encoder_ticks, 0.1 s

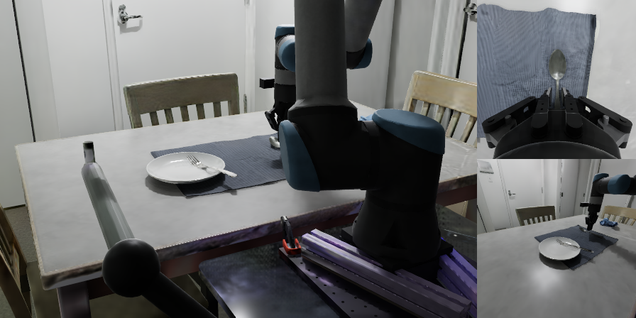R joints -205 -63 111 -137 -90 -26, 560 -110 48, -1 1 -100, 2 -100 -1, 20. Camera -596 600 504, 84 -41 -36, -44 -90 0
-282,1327,3306,493,1025,1755,20

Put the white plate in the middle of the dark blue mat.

-222,1264,3333,498,987,1796,20
